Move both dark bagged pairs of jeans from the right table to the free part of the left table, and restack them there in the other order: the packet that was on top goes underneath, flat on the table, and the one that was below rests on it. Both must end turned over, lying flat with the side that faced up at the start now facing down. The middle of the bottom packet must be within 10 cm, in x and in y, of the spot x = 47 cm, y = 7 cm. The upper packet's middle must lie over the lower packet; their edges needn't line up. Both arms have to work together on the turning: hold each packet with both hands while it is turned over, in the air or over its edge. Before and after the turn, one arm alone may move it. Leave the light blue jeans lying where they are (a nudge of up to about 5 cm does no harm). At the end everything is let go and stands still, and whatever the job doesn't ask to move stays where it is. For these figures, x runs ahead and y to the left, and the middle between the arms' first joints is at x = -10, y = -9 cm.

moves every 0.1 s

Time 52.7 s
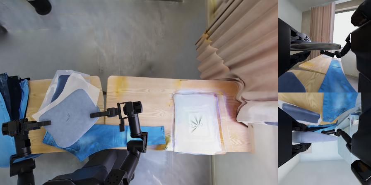C583 R431726240401500485499400501036e498756187 L374726231599501516499600498036e317751159

R499497502e502496504 L500498502
Re504498501
hold
hold
hold
L500499500500500500540
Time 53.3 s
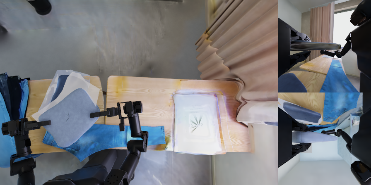C583 R431725241401500485500400500036e499756188 L374726232599501516499600500037e318751160

L500499500500500500540
L500500500500500500540
R501498500 L500502500499500501523
R501498500 L500502500499500501509
R501498500
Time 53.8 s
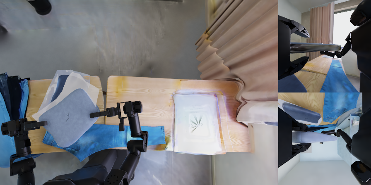C583 R430726241401501484499400501037e499756188 L374725232599501516499600500080e318751160

R501498500
hold
hold
L485500498500500500515
L470500495500500500515
